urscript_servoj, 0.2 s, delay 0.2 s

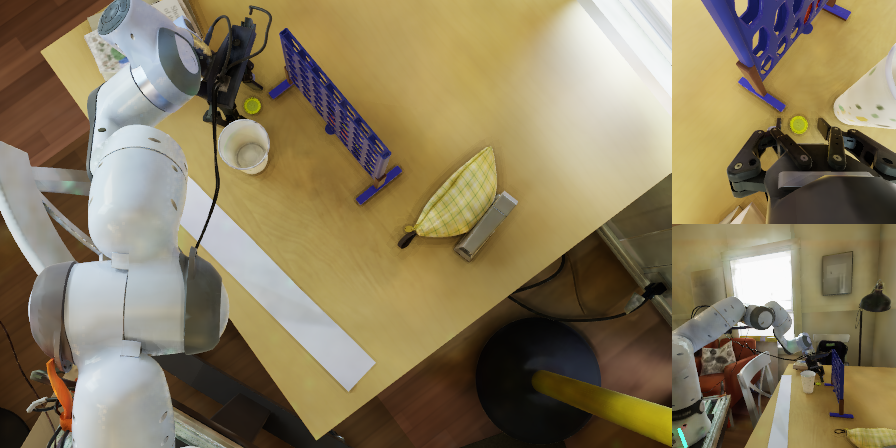R joints 23 58 10 -76 -43 116 -48, 646 252 13, 11 -49 -86, -97 -23 0, 66. Camera 400 -70 1266, 10 6 -99, 49 -87 0
servoj([0.4015, 1.0061, 0.1733, -1.3218, -0.7535, 2.0197, -0.8370])
rq_move(62)

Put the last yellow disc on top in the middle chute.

servoj([0.3978, 1.0018, 0.1747, -1.3247, -0.7426, 2.0186, -0.8382])
rq_move(179)
